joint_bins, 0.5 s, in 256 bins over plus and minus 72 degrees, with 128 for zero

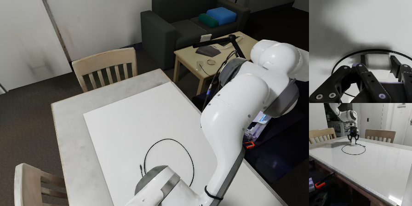R joints 18 65 -6 -56 -4 96 159, 647 128 27, -37 -26 -89, 58 -81 0, 46. Camera 759 296 788, -32 -60 -74, -88 47 0

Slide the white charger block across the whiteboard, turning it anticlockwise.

139 107 120 88 121 153 104 18
